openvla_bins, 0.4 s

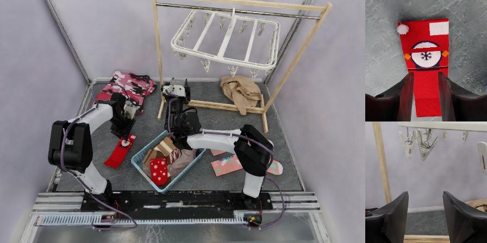R -12 -153 725, 11 -97 21, 99 9 -8, 45. L -291 76 955, 6 41 91, 92 34 -21, 30. Camera 891, 2 -57 -82

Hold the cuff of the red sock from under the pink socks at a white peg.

128 128 128 128 128 128 137 132 122 136 128 128 128 87
